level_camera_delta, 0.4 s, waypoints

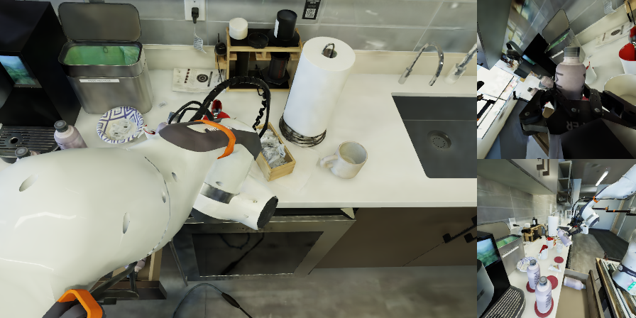R -151 639 469, -68 33 66, 65 68 34, 64. Camera 1047, 4 82 56, 100 -5 0

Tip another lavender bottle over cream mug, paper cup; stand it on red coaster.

R376485497558496475460
